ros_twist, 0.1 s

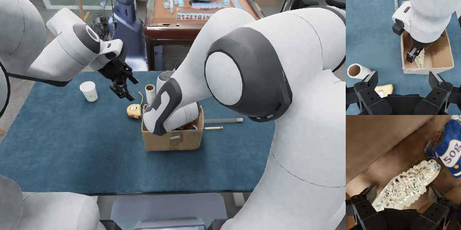R 401 -20 27, -4 -1 -100, -60 -80 3, 85. L 468 115 237, -1 -54 -84, -100 2 0, 84. Camera -85 -18 779, 62 -2 -78, -1 -100 2

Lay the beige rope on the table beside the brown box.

right_twist: {linear: {x: 0.000, y: 0.000, z: 0.000}, angular: {x: 0.00, y: 0.00, z: 0.00}}
right_gripper: {position: 0.081}
left_twist: {linear: {x: 0.000, y: 0.000, z: 0.000}, angular: {x: 0.00, y: 0.00, z: 0.00}}
left_gripper: {position: 0.085}
